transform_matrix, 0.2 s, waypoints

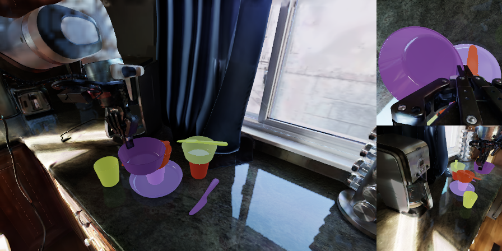R 426 4 202, 1 -23 -97, -3 97 -23, 2. Camera 204 -396 487, 68 57 -47, 64 -77 0
matrix: -0.999 -0.034 0.008 0.426 -0.035 0.972 -0.232 0.004 0.001 -0.233 -0.973 0.202; gripper: 0.002

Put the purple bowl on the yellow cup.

matrix: -1.000 0.006 -0.005 0.425 0.007 0.970 -0.245 0.040 0.003 -0.245 -0.970 0.219; gripper: 0.000
